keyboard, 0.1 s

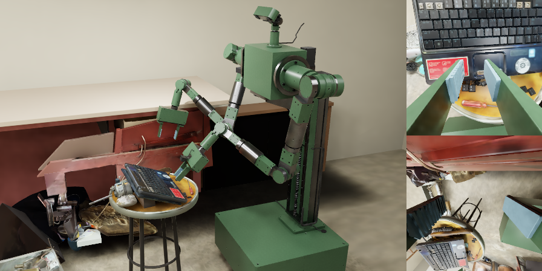R -192 781 2140, -26 96 -10, 89 28 36, 86. L -110 816 1713, -65 74 -16, -30 -6 95, 30. Camera 909, 0 34 94, 100 0 0

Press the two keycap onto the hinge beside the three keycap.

L> d6 f17 w6
